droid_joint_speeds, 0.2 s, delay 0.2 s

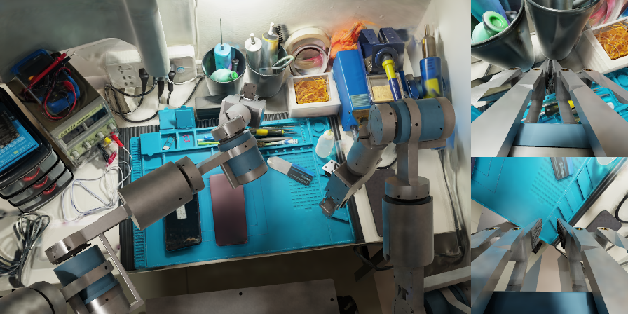R joints 123 -104 -91 -94 -14 127 -34, 361 -202 59, 0 0 -100, 57 -82 0, 28. L joints -124 -114 152 -48 12 56 -52, 656 -70 38, 61 -22 -76, -35 -94 -1, 4. Camera 59 39 1000, 42 -5 -90, -11 -99 0

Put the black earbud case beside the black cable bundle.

[0.00, 0.00, 0.00, 0.00, 0.00, 0.00, 0.00, 0.70, -0.13, 0.00, 0.28, 0.13, -0.20, -0.06, -0.20, 0.94]
